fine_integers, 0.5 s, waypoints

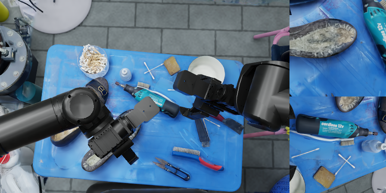R 333 -137 116, 21 34 -92, 91 -42 5, 69. L 224 65 107, 0 0 -100, -82 -58 0, 94. Camera 171 -3 1089, 17 -1 -98, -7 -100 0
33301,-13696,11562,-24495,-15760,-5436,6852,22352,6544,10698,27902,-14437,-60,9440

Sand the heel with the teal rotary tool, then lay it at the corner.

31373,-7542,6131,-22138,-14063,-11476,6608,22341,6522,10704,27916,-14439,-52,9440
